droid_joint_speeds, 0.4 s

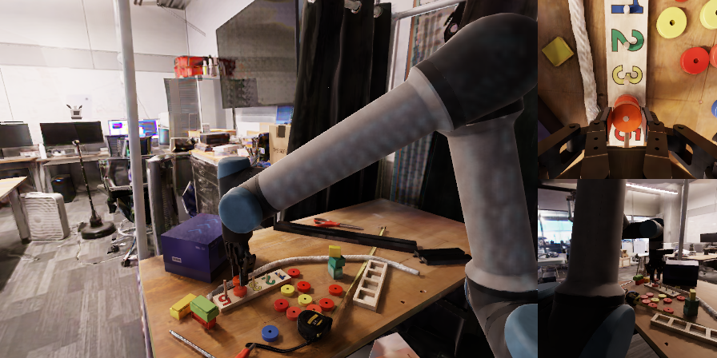R joints -334 -106 -106 -57 90 125, 553 118 65, 0 0 -100, -99 17 0, 33. Camera 48 473 471, 71 -66 -24, -68 -73 -3

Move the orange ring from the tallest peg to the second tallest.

[0.00, -0.06, -0.04, 0.10, 0.00, 0.00, 0.94]
